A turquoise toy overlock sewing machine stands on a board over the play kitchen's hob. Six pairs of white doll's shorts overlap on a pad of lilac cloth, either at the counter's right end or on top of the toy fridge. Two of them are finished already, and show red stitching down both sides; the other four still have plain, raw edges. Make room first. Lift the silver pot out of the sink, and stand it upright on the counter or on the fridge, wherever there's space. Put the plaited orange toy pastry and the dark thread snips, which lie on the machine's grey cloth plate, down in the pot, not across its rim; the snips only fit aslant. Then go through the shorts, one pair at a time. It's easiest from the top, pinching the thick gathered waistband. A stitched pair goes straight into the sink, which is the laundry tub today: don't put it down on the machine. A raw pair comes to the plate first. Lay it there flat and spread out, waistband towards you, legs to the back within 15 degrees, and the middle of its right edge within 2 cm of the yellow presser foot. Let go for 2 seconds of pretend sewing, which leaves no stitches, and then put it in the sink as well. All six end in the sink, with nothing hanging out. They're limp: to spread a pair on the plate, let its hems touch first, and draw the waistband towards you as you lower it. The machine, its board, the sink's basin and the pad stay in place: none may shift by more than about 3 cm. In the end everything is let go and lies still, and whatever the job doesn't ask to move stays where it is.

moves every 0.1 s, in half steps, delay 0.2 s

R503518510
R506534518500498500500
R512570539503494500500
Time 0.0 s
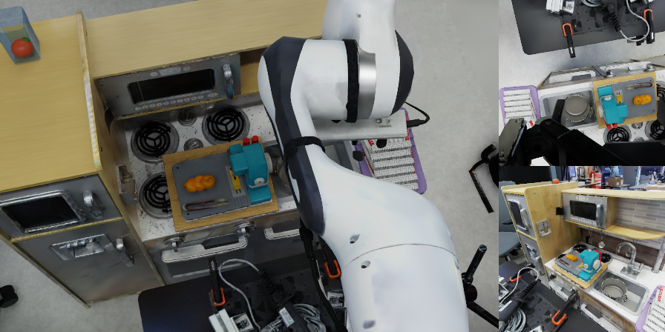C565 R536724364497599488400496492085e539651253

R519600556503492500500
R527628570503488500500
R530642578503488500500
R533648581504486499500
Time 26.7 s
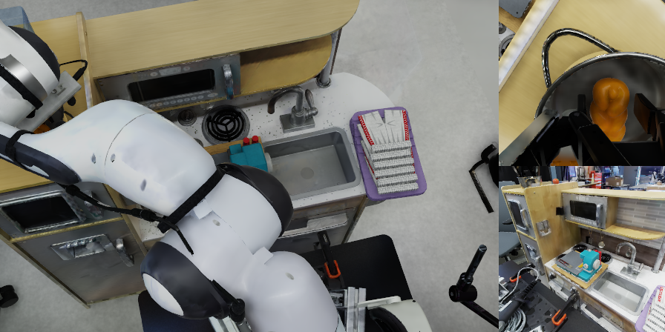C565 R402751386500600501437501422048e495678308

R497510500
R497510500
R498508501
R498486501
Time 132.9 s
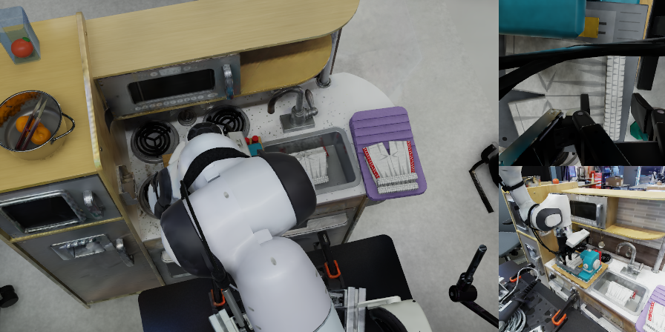C565 R480843387499600502533502406042e500687320

R503486490
R504488495
R503494498
hold
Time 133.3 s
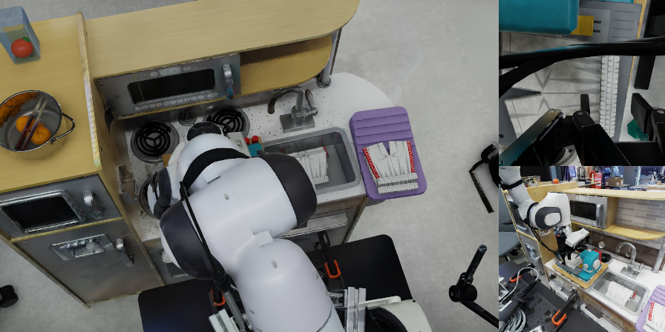C565 R480841386500600500533500406042e500686320

hold
R501504502
R500504503
R500502503
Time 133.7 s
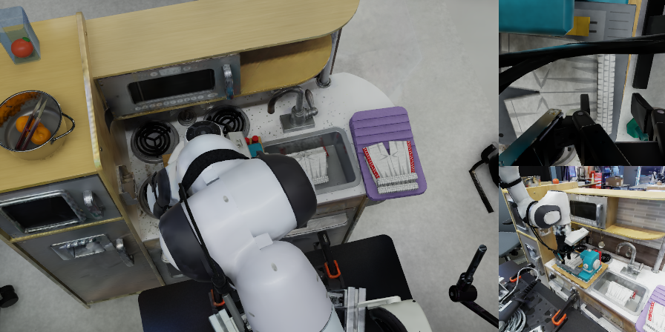C565 R481841386500600500532500405042e500685319

R500504503
R500504503
R500502503
R500502503
R500502503
R500502503
R500502503
R500502503
R500502503
R500502503
R500502503
R500502503
R500502503
R500502503
R500502503
R500502503
R500502503
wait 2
R500514503
R500526503
R501538504
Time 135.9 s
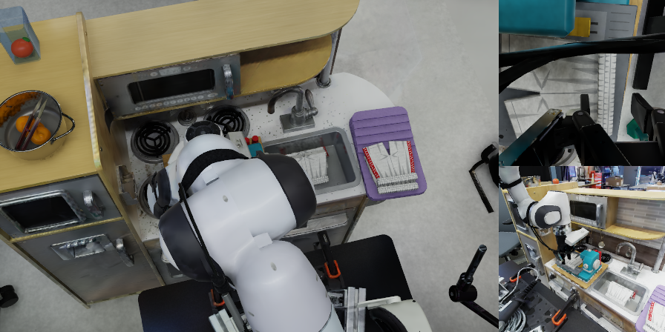C565 R481841386501600500532500405042e500686319

R501544504
R499534506
R498520507
R495508506
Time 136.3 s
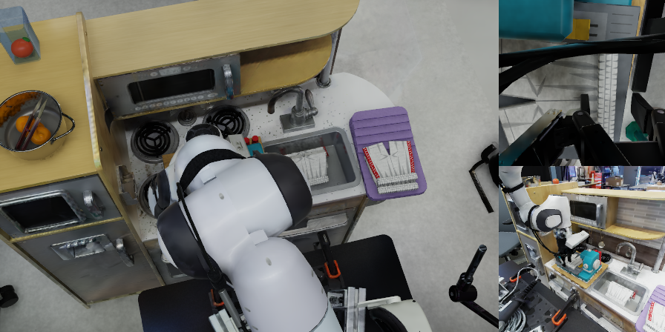C565 R482847386502600499533499406042e499689321

R494502505
R495504504
R494504502
R496502501501500504460
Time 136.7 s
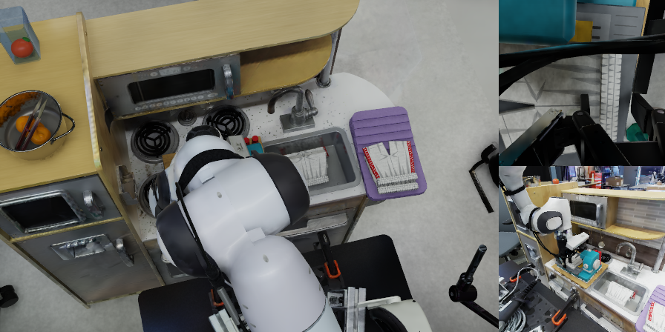C565 R482847386502600500533499406042e499690322

R496502501501498504460
R498502497500498503461
R500504490498498501471
R500506490497498500480
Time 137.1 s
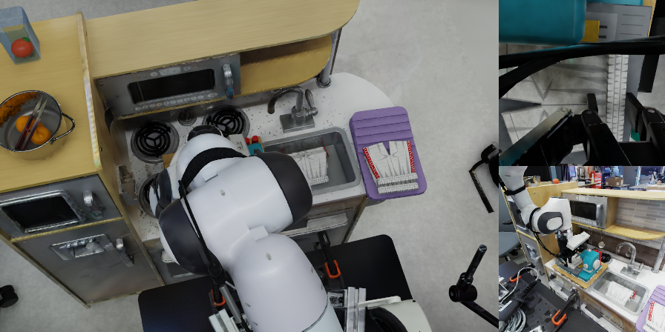C565 R481847388500600501532501405020e500690322

R501506489497498500483
R498484491498498501483
R495462491500498500483
R492416493503498500490
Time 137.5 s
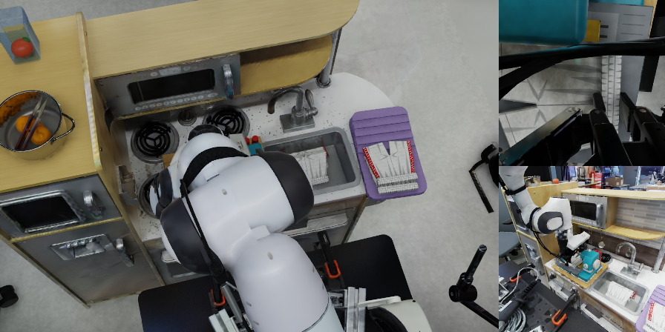C565 R481847388500600501533501405017e500689322

R486368495
R485322494506500501490
R487294490507500499490
R492284483507502499490
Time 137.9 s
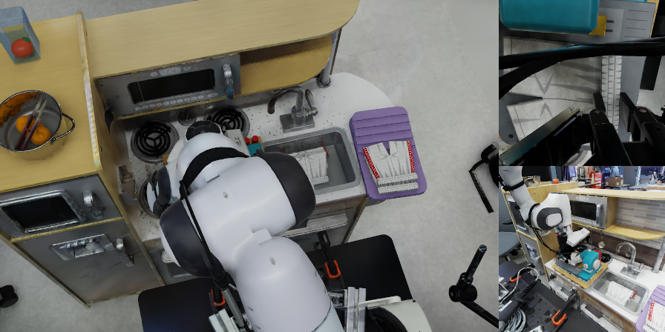C565 R478837390499600504534504406017e501683317

R494284476507502499490
R514294482507504499490
R531304488507504499490
R582354507503508500490
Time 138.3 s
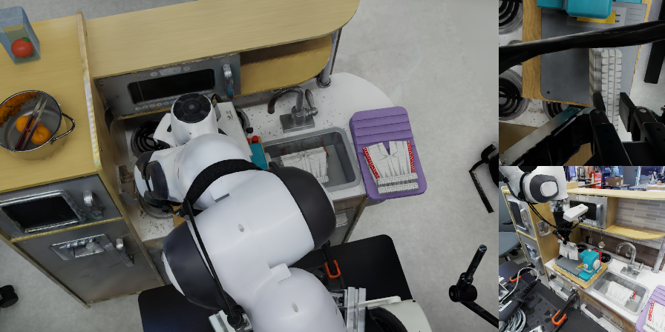C565 R475809393497600509535509407017e507669305

R624400525500510500490
R656448541499510498490
R670480553499508498490
R669492558499506498490
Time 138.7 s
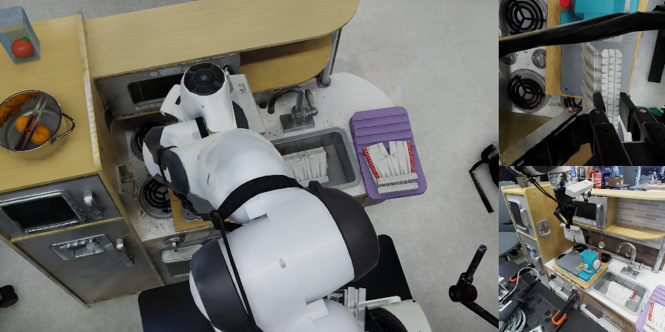C565 R487791399497599512531512406017e515662298

R660496563497506500490
R654496571498506501490
R650496579498506501490
R648510583498506501490
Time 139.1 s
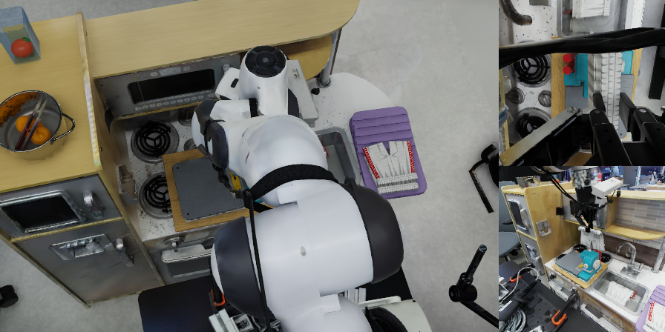C565 R514792407498599513528513405017e521662302

R645522585498506501490
R621554581
R597580576
R556608565498502501490
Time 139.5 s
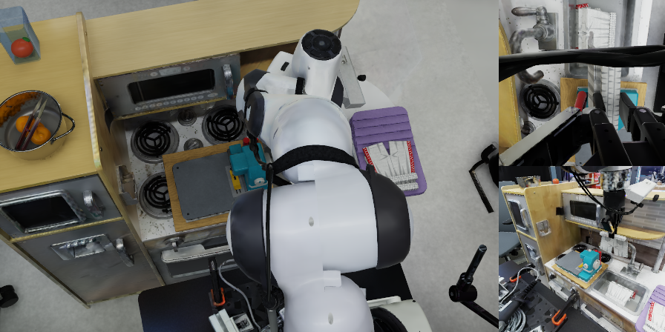C565 R537795418498599514524514404017e525668311

R525626559
R503634553
R494636551504500499490
R490634549507500499490
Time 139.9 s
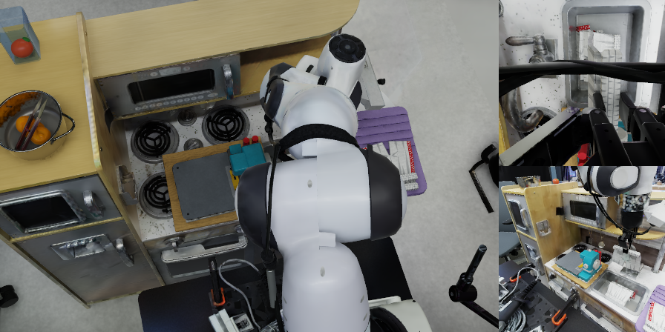C565 R545813424497599512523512403017e526679323

R491632547507500499490
R494628545506500501490
R494628545506500501490
R503610523502498499490
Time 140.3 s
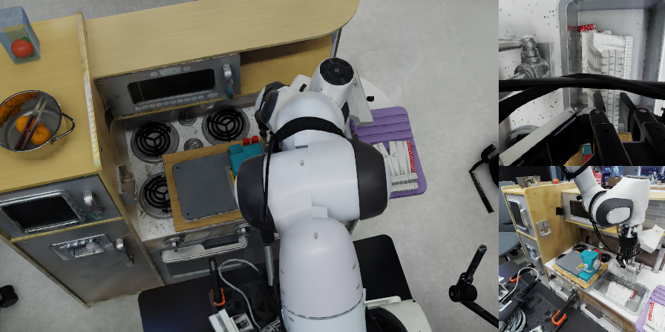C565 R543835426498599512523513404017e526694333

R507594502496498498490
R513576477490498497490
R514562466488500497490
R514556466485500497490
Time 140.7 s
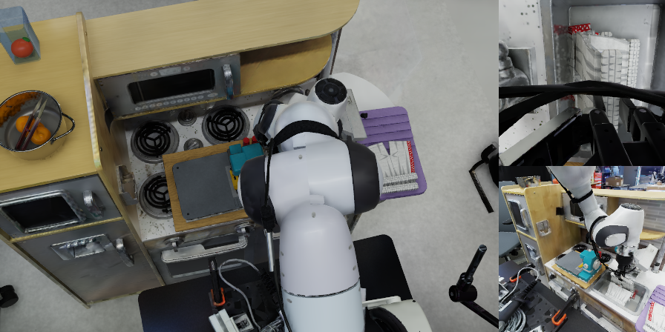C565 R544853424498600509524509403017e526706339

R513556467485500497490
R511556479482500496490
R511558489484500495490
R511554501485500494490
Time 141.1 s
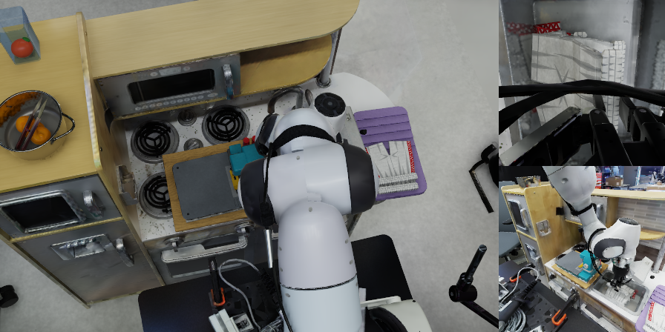C565 R545864416499600501524502403017e526713341

R512548509487500493490
R509528515489500493514
R509508518494500492512
R509492521497500492512
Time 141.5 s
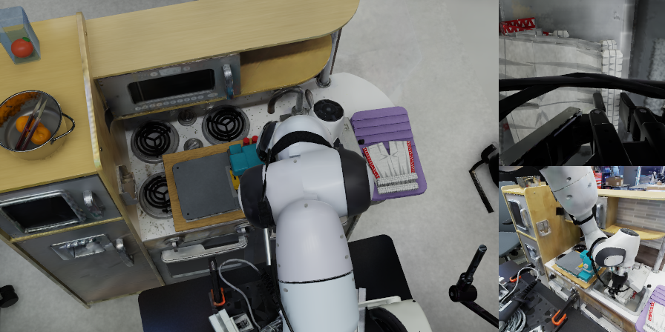C565 R545874413499600495524495403018e526720343

R509484518498500494500
R509480515498500494500
R507480512498500494500
R507484509496500495500
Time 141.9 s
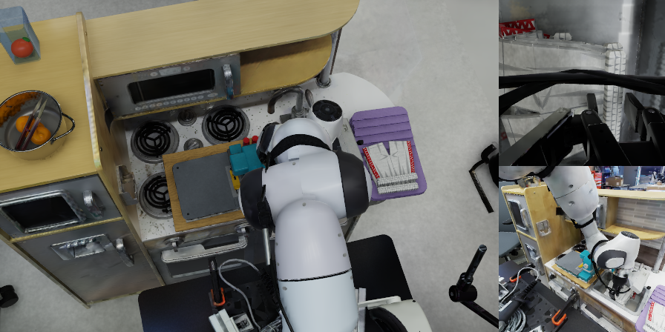C565 R546875415499600495524495403030e526723343

R501488504
R498492501
hold
hold
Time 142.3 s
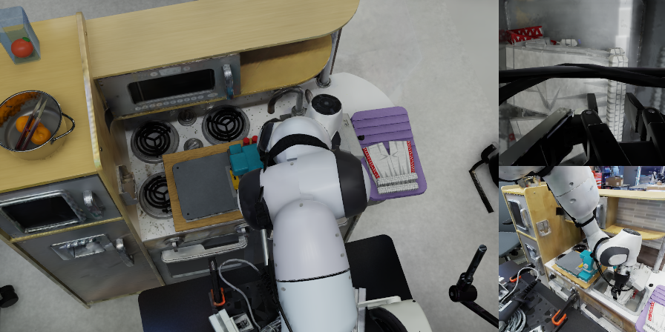C565 R546873416501600493524493403030e526723343

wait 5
R500478497503500500500
R500458497507502502500
R500412497515504503500
R499372498521504504500
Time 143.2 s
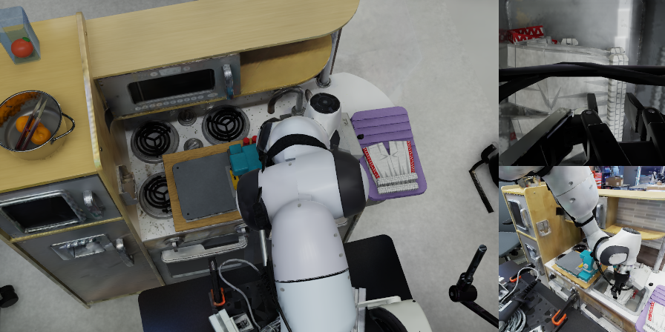C565 R546872417501600493524493403030e525720342

R510340490526506508500
R517324479530506509500
R562362462523504510513
R603408447513504507513
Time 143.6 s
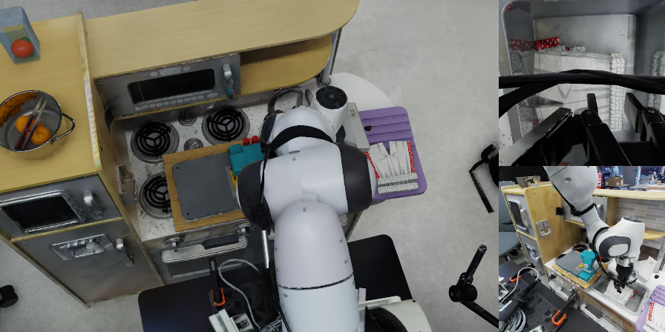C565 R550855420502600504520504402030e527708340

R641456441508502507510
R659486447506502505500
R660502454506502505500
R656506462506502505500
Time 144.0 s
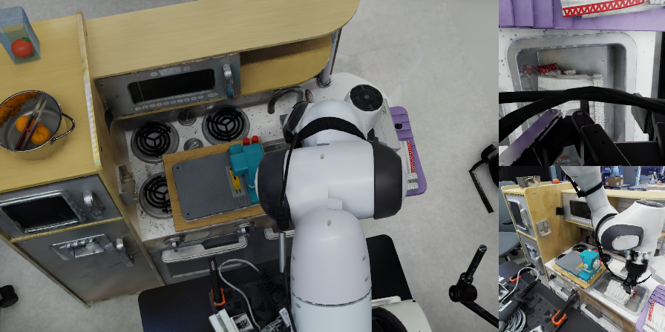C565 R569844413500600508518507402043e537696335

R638516479500500503500
R623526495493500501500
R588534515489498499500
R565542525488496497500
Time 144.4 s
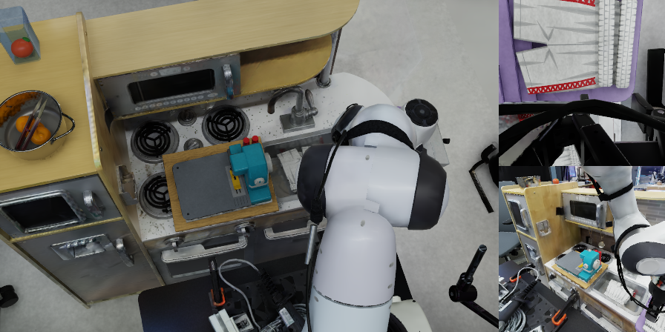C565 R593845405499600506515506401042e548697335

R536538527490496497500
R518532524496498498500
R510522520
R507514515
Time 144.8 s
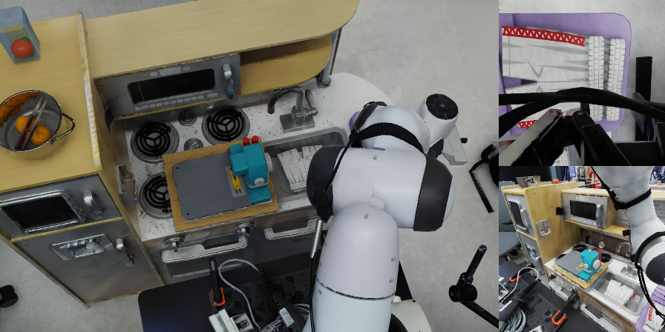C565 R600848406499600500516500401042e551702336

R505508514
R505506514
R505506509
R503506508
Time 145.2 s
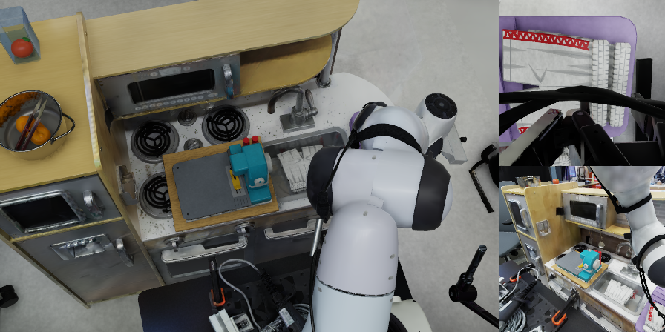C565 R601849408500600501516501401042e552705337

R502504503
hold
hold
hold
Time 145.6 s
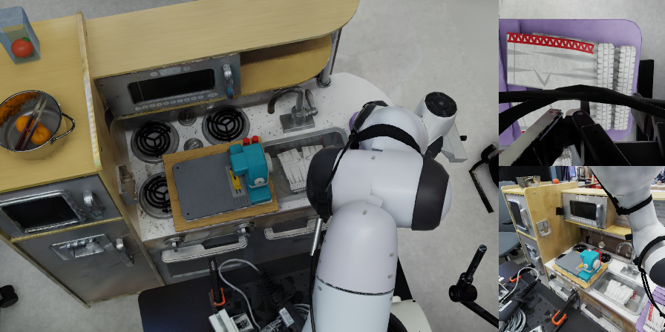C565 R601850409500600501517501401042e552706338

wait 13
R500514500498498501500
R501528502498496501500
R502538503
R505548506
R506550508
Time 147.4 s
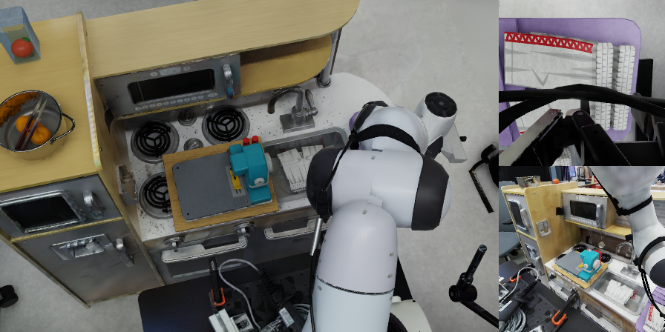C565 R601851408500600500517500401042e552707338

R506550511
R505538514
R507528515
R505520516
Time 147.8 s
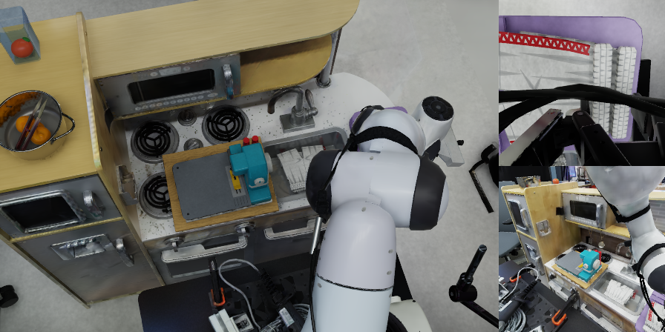C565 R601856407500600498517498402042e552710339

R505516516
R504514515
R503514513
R503514510
